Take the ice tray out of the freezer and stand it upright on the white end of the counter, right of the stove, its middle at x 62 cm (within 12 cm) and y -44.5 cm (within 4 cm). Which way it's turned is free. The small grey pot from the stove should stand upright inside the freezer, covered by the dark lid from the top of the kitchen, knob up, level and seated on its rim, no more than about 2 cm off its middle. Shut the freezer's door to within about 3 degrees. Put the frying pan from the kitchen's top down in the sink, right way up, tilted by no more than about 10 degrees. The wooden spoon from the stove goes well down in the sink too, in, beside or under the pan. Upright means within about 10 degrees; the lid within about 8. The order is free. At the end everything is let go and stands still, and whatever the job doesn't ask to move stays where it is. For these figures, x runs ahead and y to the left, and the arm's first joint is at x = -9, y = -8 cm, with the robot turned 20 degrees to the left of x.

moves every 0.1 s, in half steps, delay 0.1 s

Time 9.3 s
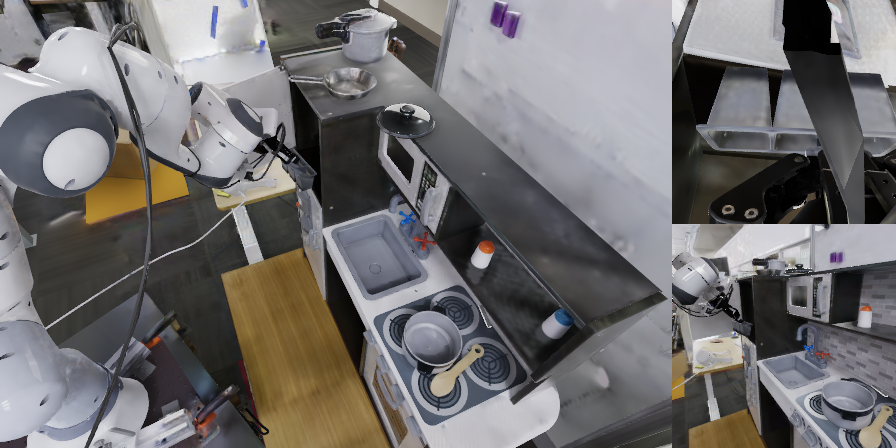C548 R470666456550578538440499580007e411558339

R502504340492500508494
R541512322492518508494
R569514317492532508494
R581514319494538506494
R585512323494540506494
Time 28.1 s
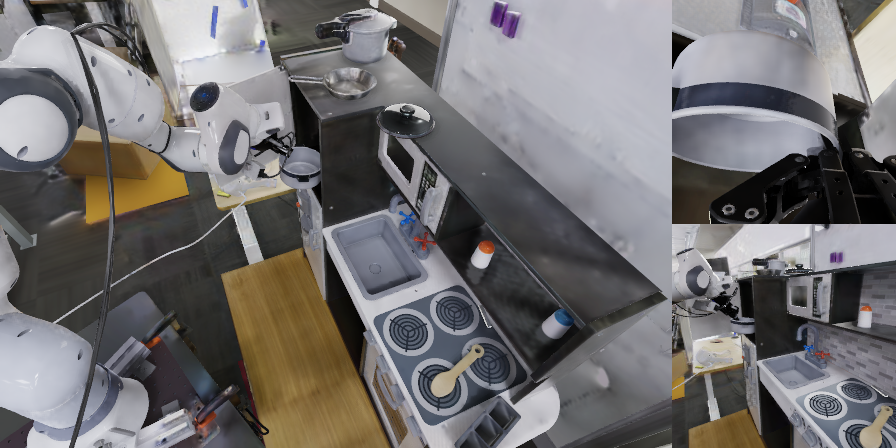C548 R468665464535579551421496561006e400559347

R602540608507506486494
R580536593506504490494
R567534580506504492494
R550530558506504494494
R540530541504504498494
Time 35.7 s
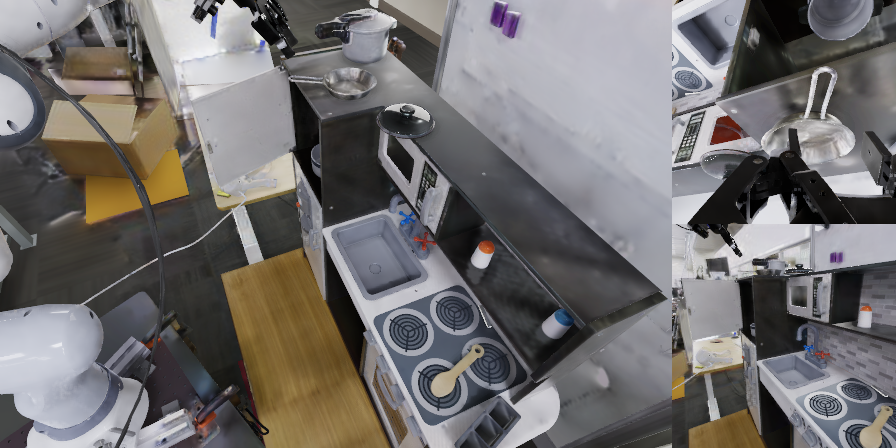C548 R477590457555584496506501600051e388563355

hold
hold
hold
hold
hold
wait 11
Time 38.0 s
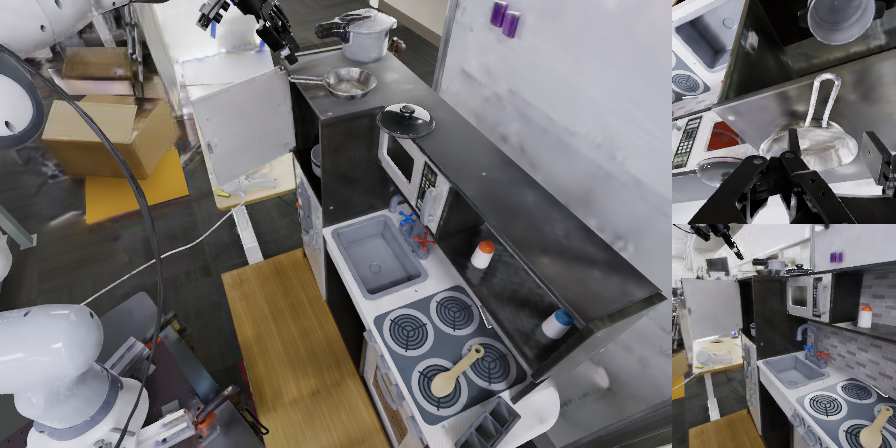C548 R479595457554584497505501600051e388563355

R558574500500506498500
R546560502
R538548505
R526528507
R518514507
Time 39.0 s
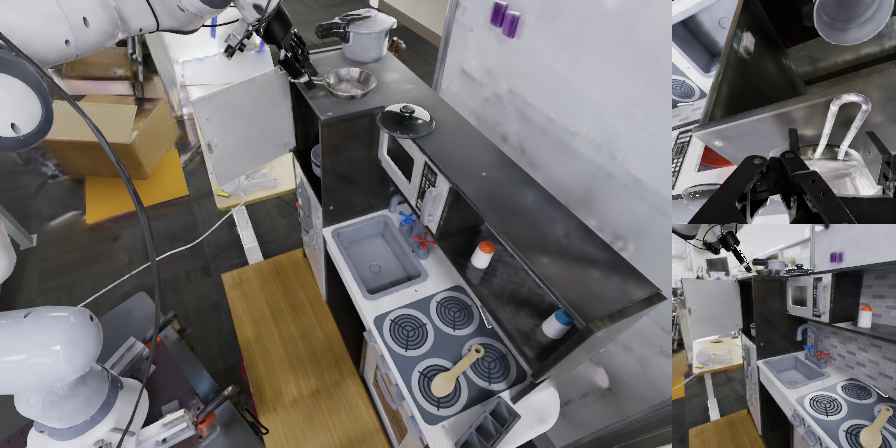C548 R488608456554584496507501600051e389564356

R506500506500502498460
R504498506500500498460
R502496504500500498463
R500496502500500500474
R500496500500500500476
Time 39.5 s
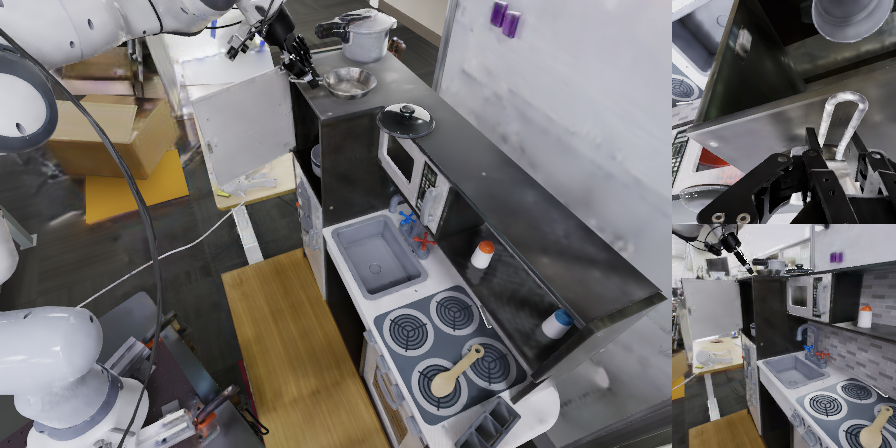C548 R489609457554584495508501600025e390565357

R500478498500500500476
R498462496500500500476
R498452496
R496450494
R496464494
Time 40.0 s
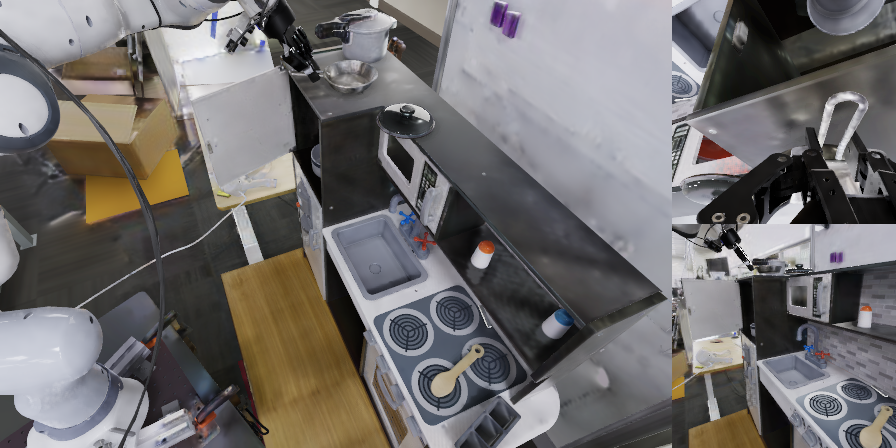C548 R489604457555583497508499600025e391565358

R496480494
R498492494494498502490
R498500494494496502490
R498500494494496502490
R498500492494496502490
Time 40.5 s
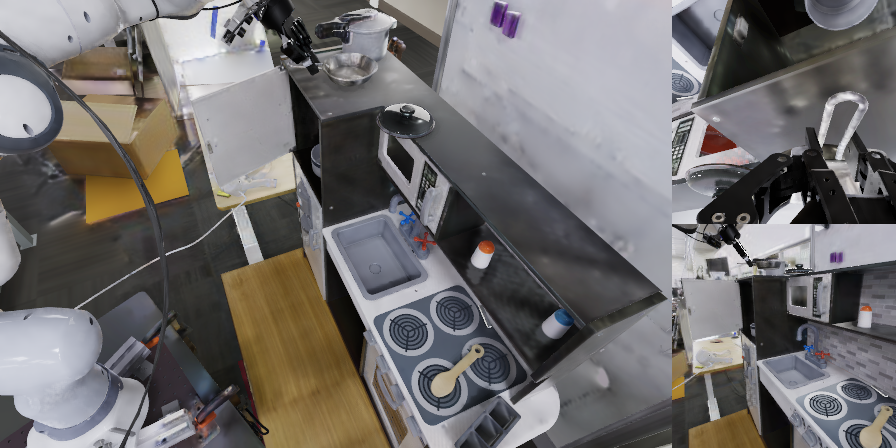C548 R489601458555584497509498600025e391566358

R498498494
R498498496
hold
hold
hold
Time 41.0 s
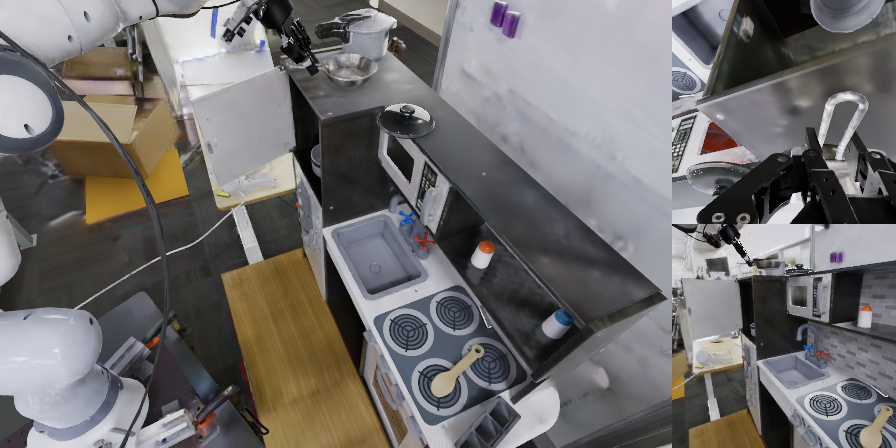C548 R489601457554584496507501600025e392566358

hold
R503494478498488504490
R506486456496476508490
R511474416493454516490
R512464381491436524490
R509460356489422530490
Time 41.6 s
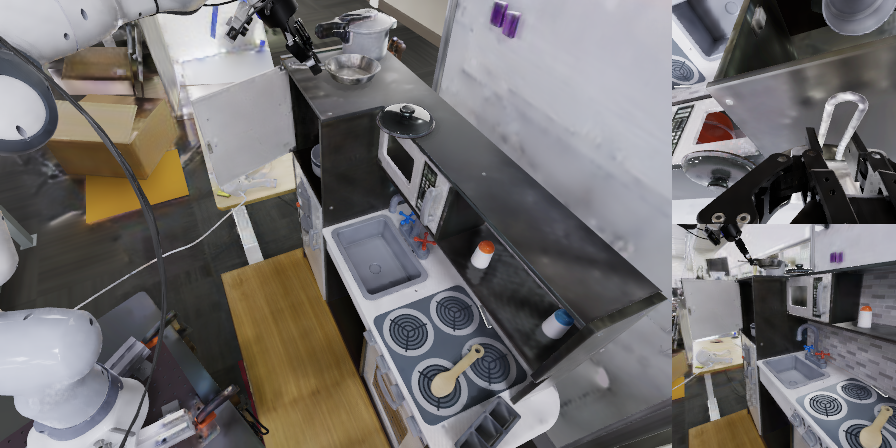C548 R491598452552586498494506600025e392562353

R500462344489414534490
R490472350491410534490
R481480361491410536490
R477486367489412536490
R479486373489412534490
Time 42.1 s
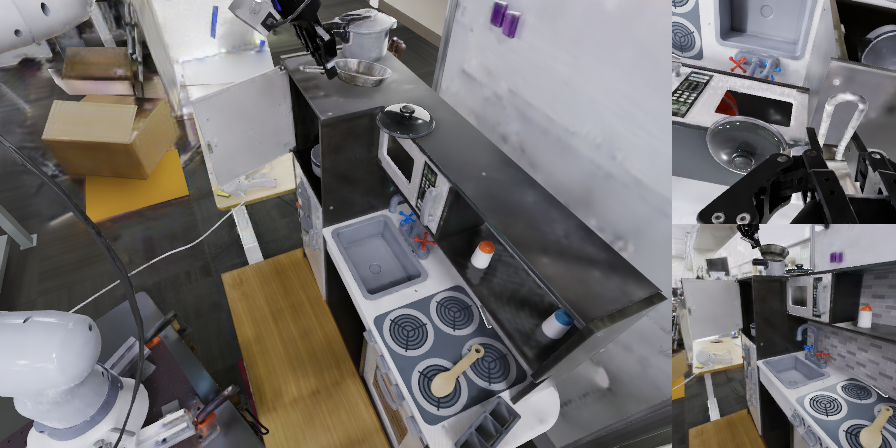C548 R497587424532594510445510583025e397550331

R487496374489414532490
R495504372489414530490
R505536380493422524490
R512566387497430520490
R513614407501442516490
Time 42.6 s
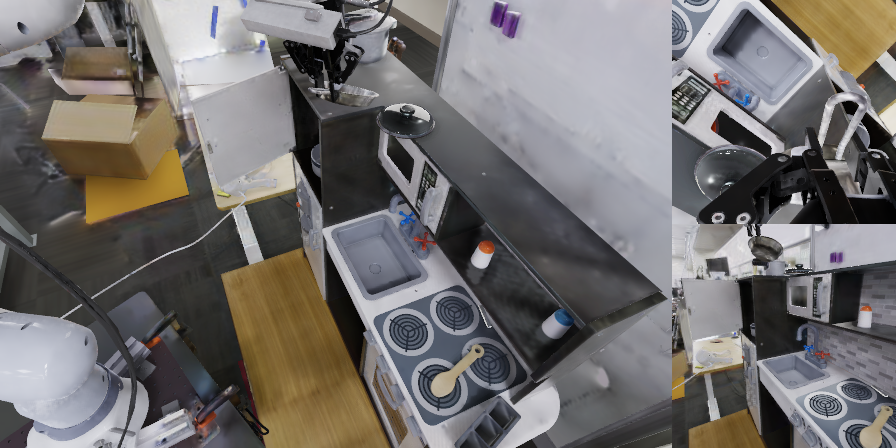C548 R497586399506599513410500543025e400547321

R507652424505450516490
R504680440510460512490
R504694450516466509490
R500700454518470507490
R498700454520472507490
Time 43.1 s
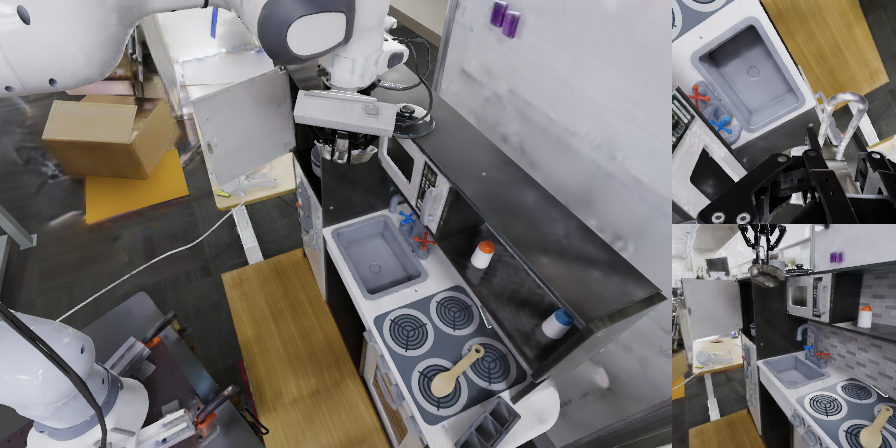C548 R503611385495599514401493514025e402547317

R500698458520474505490
R507698464520474501490
R521700479520476493490
R532700491522478487490
R542694510523480479490
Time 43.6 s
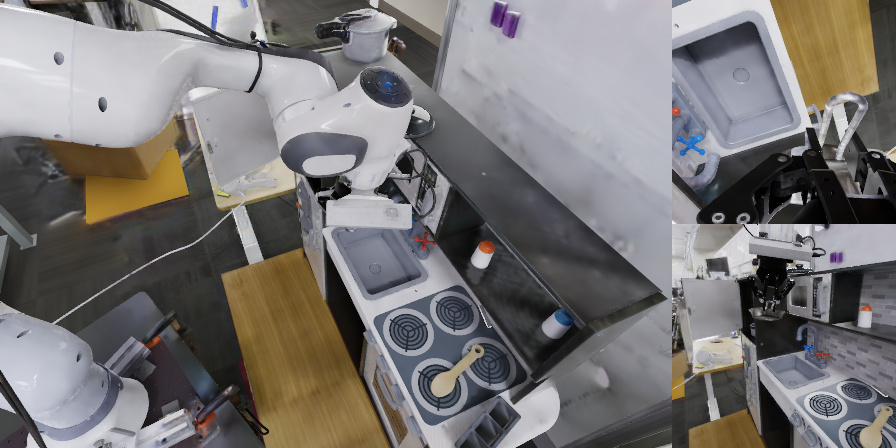C548 R506645379489596526401490494025e406549321

R549688524523482473490
R555672534523486469490
R558660540523488467490e566556564
R560644540519490467490e568560555
R559630538517490469490
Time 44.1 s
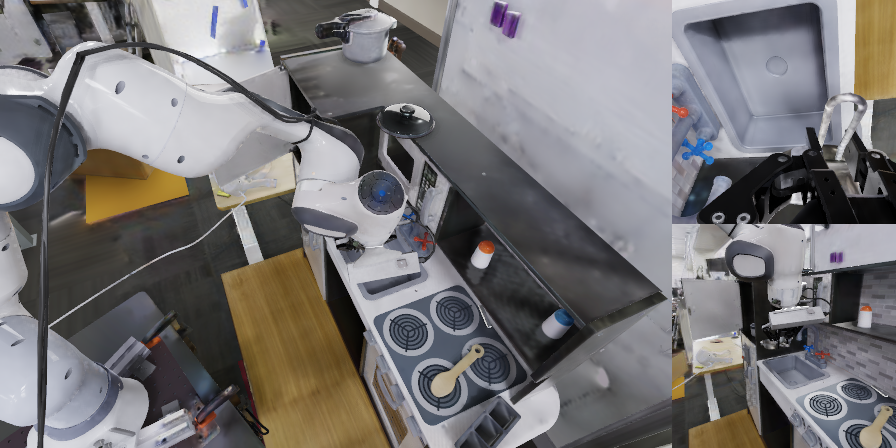C548 R517676386501590543402509482025e416558336

R565608536507492474490
R569596533499492478490
R557588524492494488490
R543586514490496498490
R530580505488500506490
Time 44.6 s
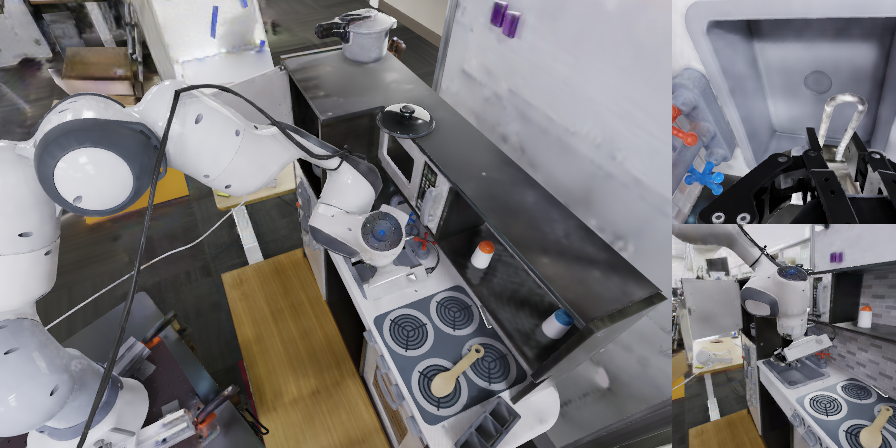C548 R527695394508587549405522476025e427571344

R520576499490502512490
R514566497491504516490
R510558496491506518490
R506552494491506518490
R504548494491506516490
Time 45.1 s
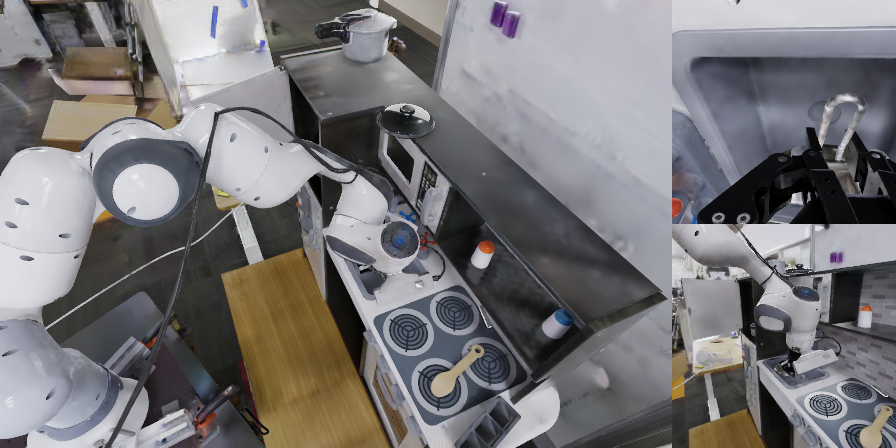C548 R530708395501589546405515474025e434581349

R502534492492506512490
R500520492492506508490
R498510490492506506490
R496502490492506504490
R494500490494504504490
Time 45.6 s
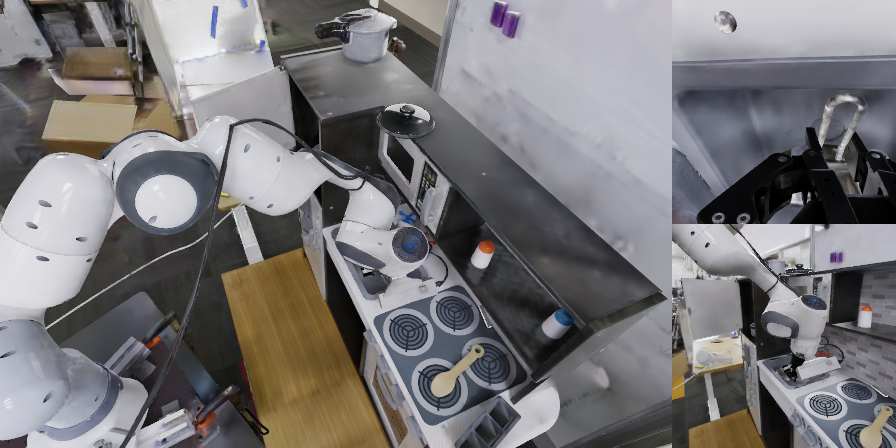C548 R532713396497589545404510474025e438587350

R492500488494504504490
R492500488494504502490
R494498490
R494496494498502500514
R494496494500502500514
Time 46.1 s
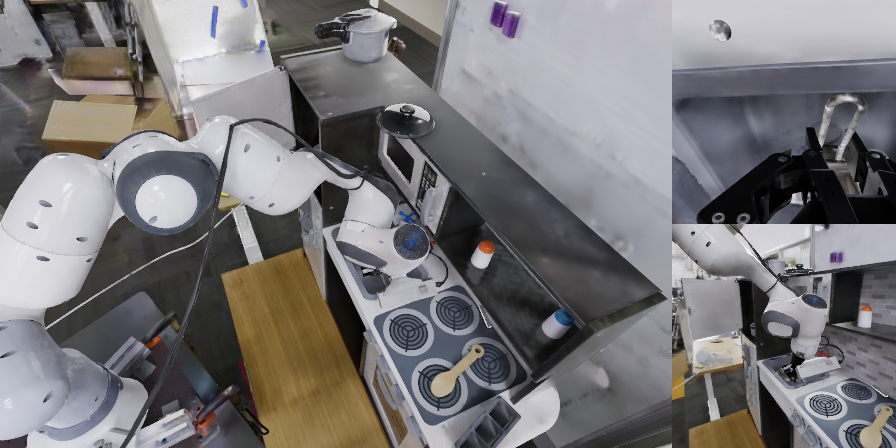C548 R531713395496590543403508476025e438587350

R496496496500500500514
R496496496500500500505
R494496496
R494496494
R496498496
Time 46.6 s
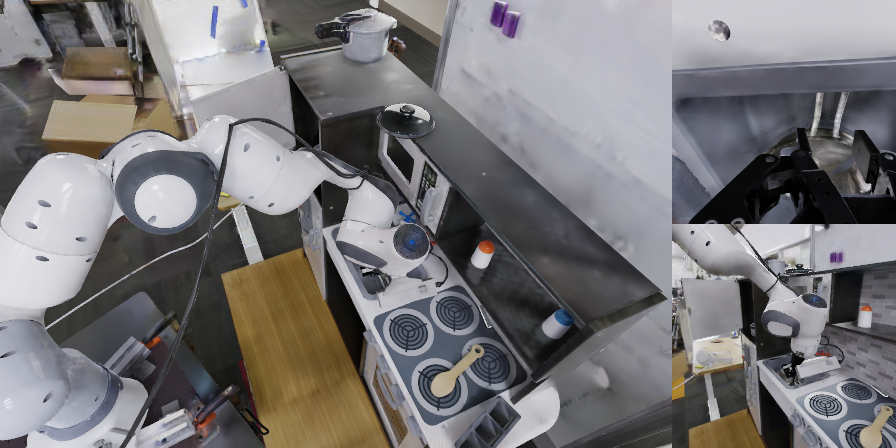C548 R531713395496590543403507476039e437587350

R498498498
R498500500
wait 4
R498488498500498494500
R498474496502498490500
R494460492501500486500
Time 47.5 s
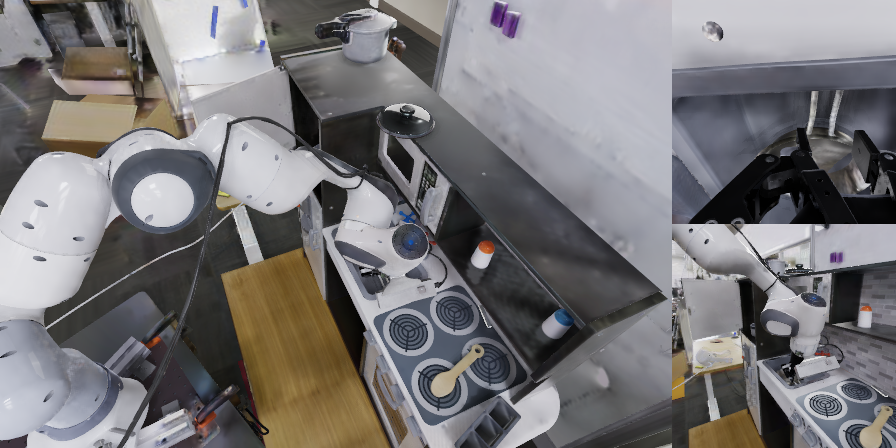C548 R531712394497590543403508476039e437585349

R490450488503502484500
R483440483505510482500
R477436479505516482500
R471432473505520484500
R467430471505522484500
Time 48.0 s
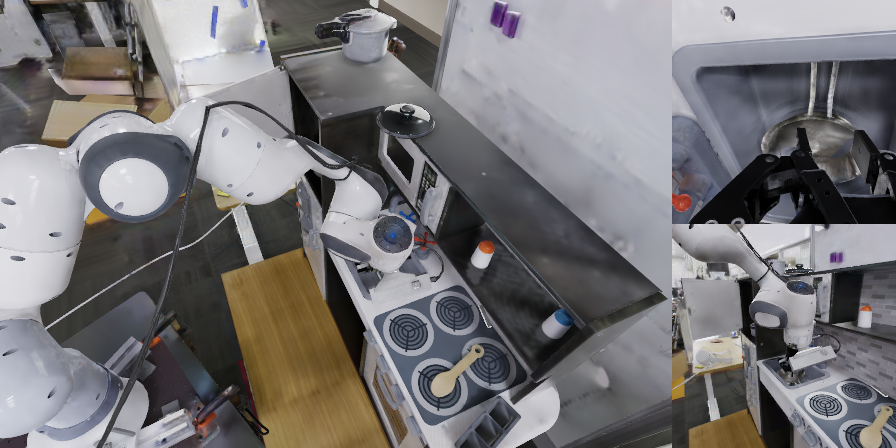C548 R530703392507590543403517481039e431577347

R468432455506534490500
R470434441506546494500
R477438421506558500500
R483440409508566506500
R502446382515574513500
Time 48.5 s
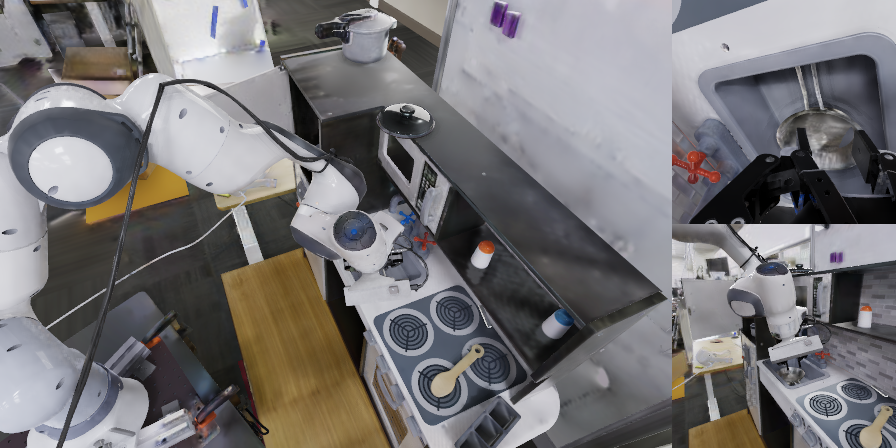C548 R526693383523589540403523504039e422565342

R517452361519582519500
R538458344521582523505
R554464338521582523505e514480443
R570470345521572519505e528494453
R583474353519562517500
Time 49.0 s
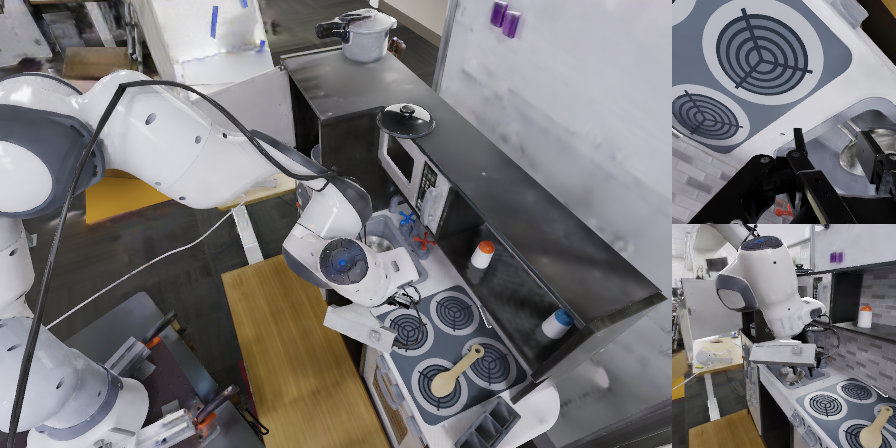C548 R531685355531589534415511551044e420559334

R601478364516550511500
R619480375512542508500
R632488387508534504500
R636498395504528502500
R617508420500522502500
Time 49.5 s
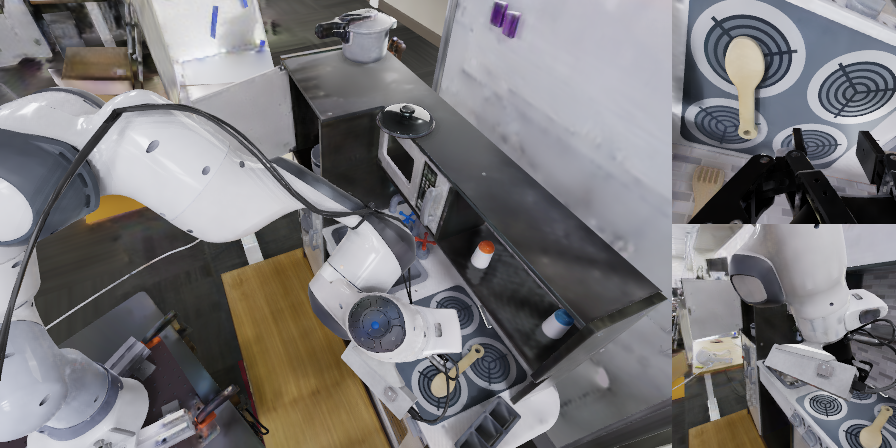C548 R546680329537587532434500575045e426560327

R600512440498516500500
R571514469498510502500e550544506
R550512490e536532505
R536510501
R528506503
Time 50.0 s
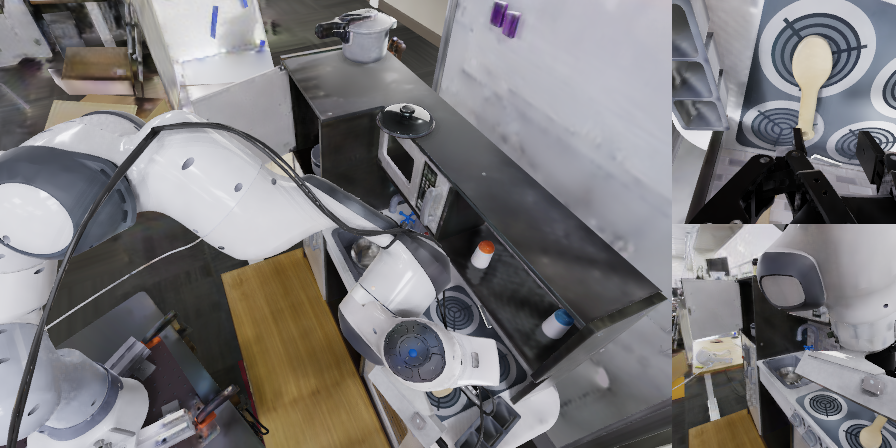C548 R557680319539588528440501580045e434566327

R526504501
R526504499
R522506499
R516506499
R508506500
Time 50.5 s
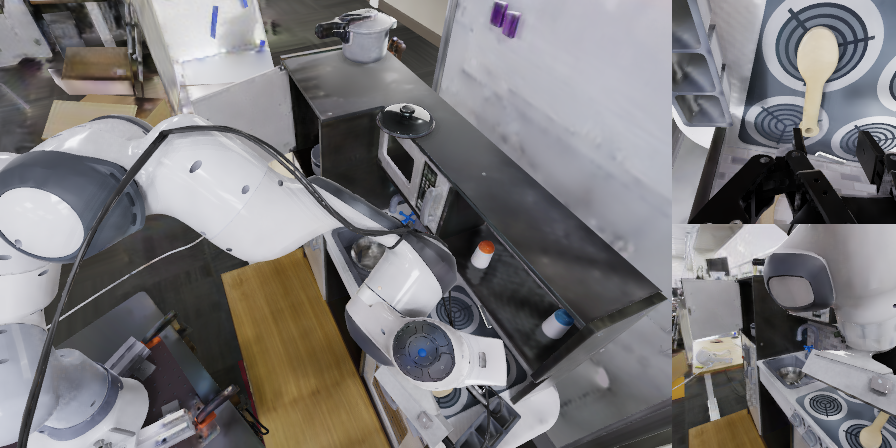C548 R559681319539588528441500580045e435567327

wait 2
R498496502
R496494502
R496496502
R496496500
R496496500
R496496500
R496496500
R496496500
R496496500
R496496500
R496498500
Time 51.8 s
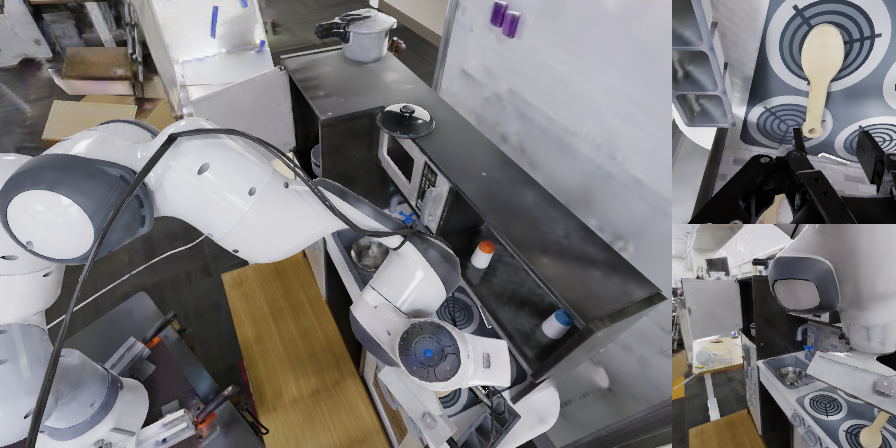C548 R561681319539588528441500580045e437569328

R496498500
R494500500
R494502500
R494502500
R496502500
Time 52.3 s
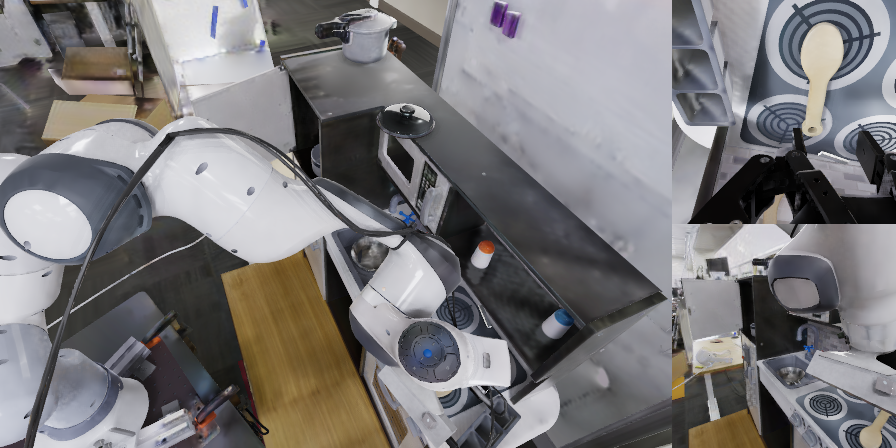C548 R560681319539588528441500581045e436568328

hold
hold
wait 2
R508518508
R516538511500496498500
R529568519
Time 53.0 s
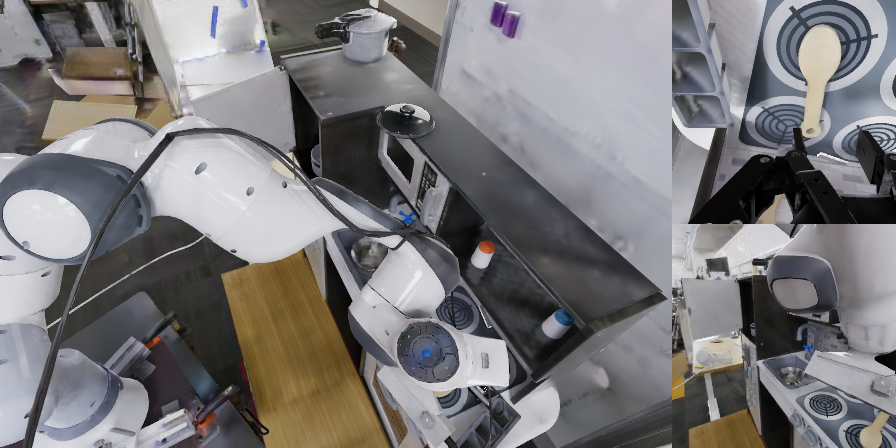C548 R560681320538588529441500580045e437569328

R543596522500496498500
R555604520
R565604516
R564588510496498494500
R560572506496498494500
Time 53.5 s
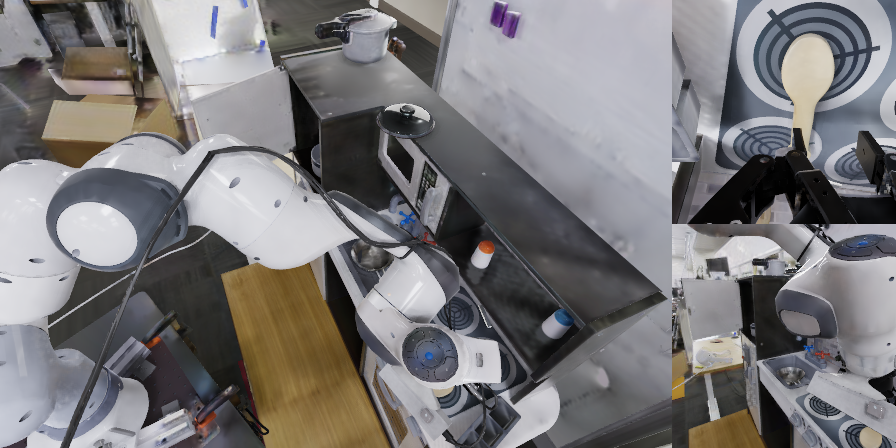C548 R561694325536588531439497579045e442576330

R552548500498500492500
R544532496500502492500
R538520495500502492500
R534514493500502492500
R532514493500500492500
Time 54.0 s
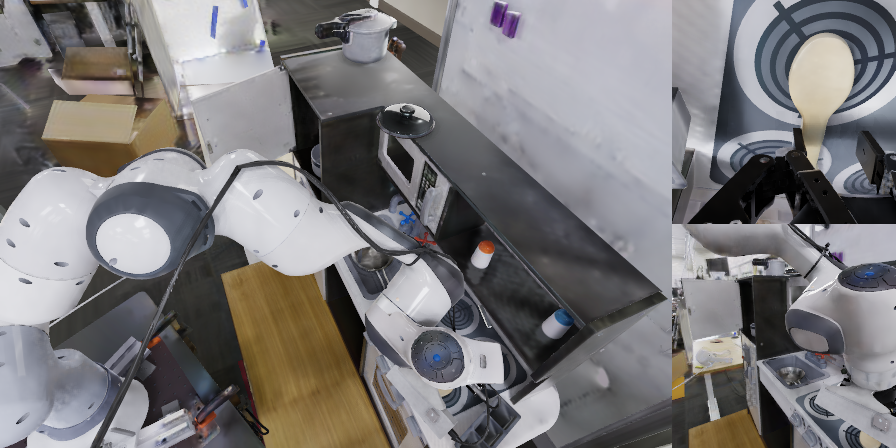C548 R565700327535589530438498579045e446582331

R530516493500500494500
R524518493498500494460
R518516495498502496460
R510510500498500498460
R504502502500500500470
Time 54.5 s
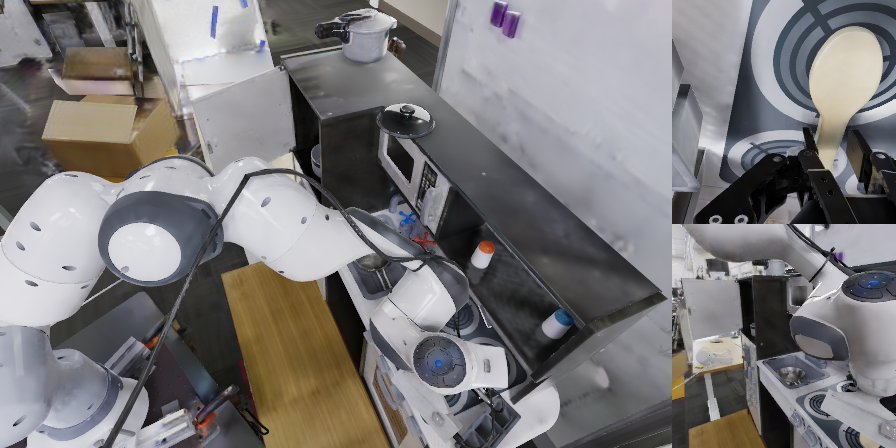C548 R568702326538588530438500579025e448584331

R500496502500500500481
R498496500500500500482
R496476500500500500482
R496456500500500500482
R494440498
R490430498
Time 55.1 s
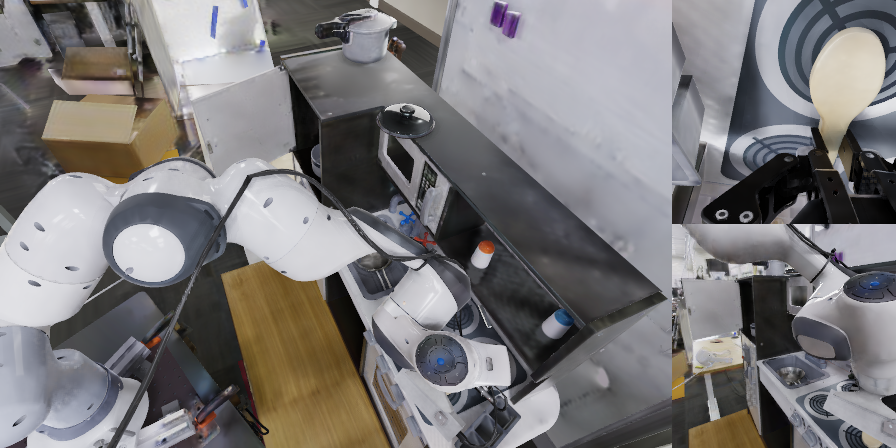C548 R570701326539587530438501579018e448585331

R484444501
R476464503500502506490
R470482503502502508490
R466494503500502510490
R466496501500502510490
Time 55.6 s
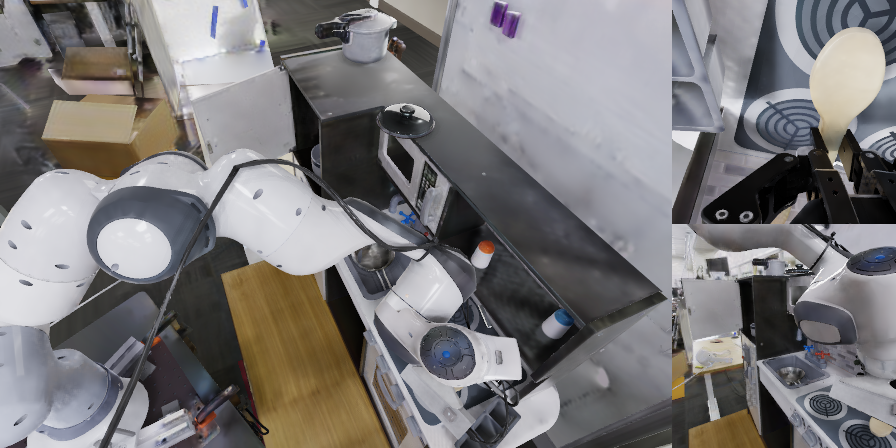C548 R573694326542586529438503579018e447582330

R468494503500500510490e486478497
R472492503502500508490
R480490503
R488492502
R496496500
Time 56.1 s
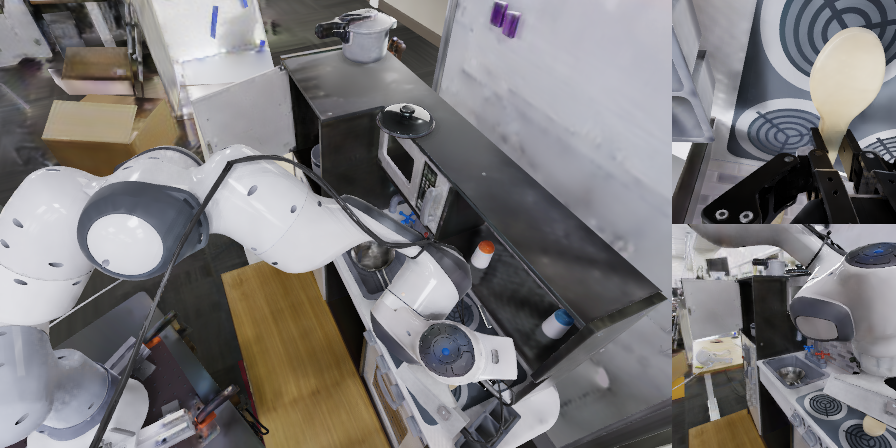C548 R569693326538588529438500579018e446580330

R500500500
R504504502
R504504502
R504504502
R506504500
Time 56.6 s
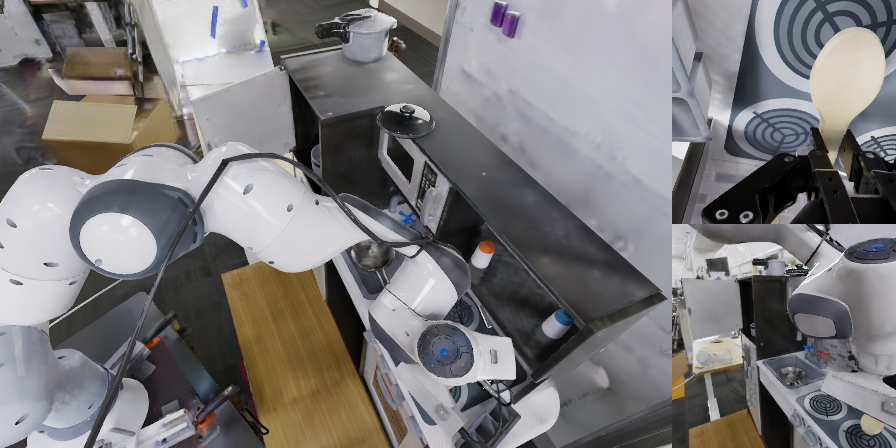C548 R568693326538588530438499579018e445579330

R506502498
R506502498
R506502496
R506502496
R506502498
R506502498
R506500500
R506500500
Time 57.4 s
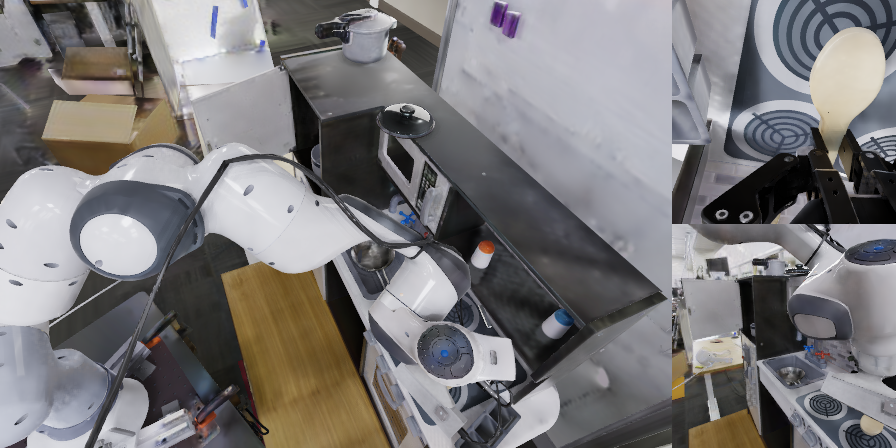C548 R568693326537588530438499579018e445579329

R506500500
R506502500
R504502500
R504504498
R502504498
hold
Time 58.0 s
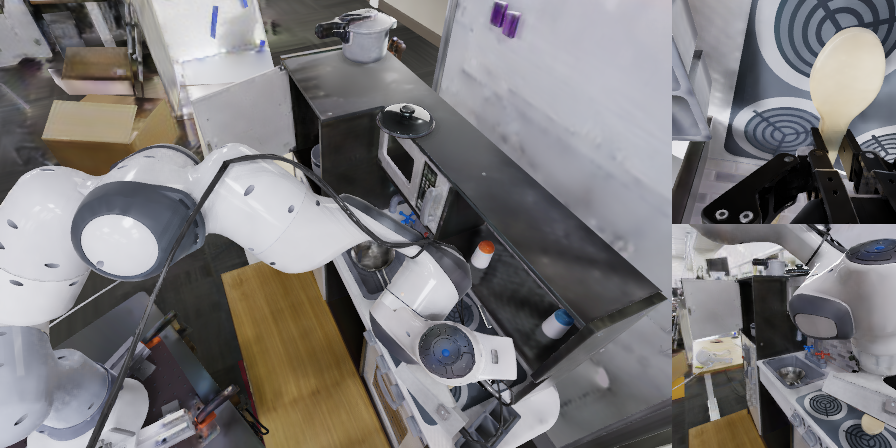C548 R568693326538588530438499579018e445579329

hold
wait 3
R474494509
R447488518498502502490
R395480538498500504490
R348468558498500506490
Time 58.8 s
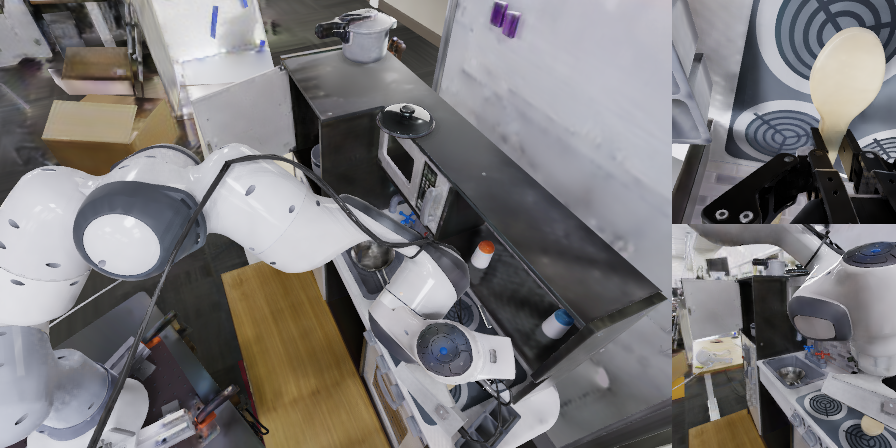C548 R567694326538588529439501579018e444578330

R323464595500492506490
R314466621500484506490
R338478650502470504490
R364494665500460502490
R392506672500454498490
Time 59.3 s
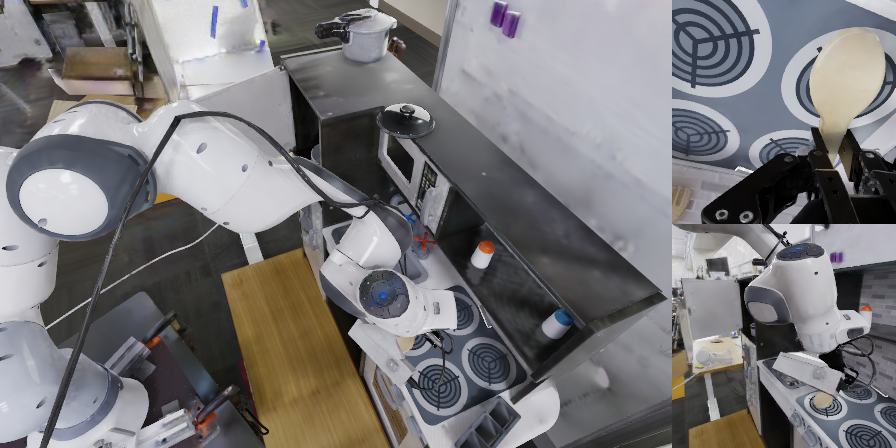C548 R545691348534589531432500574018e431567335

R414516671498450496490e473492519
R428520671498448494490e485504527
R438520670498448494490
R454518660498452492490
R462522650496456492490
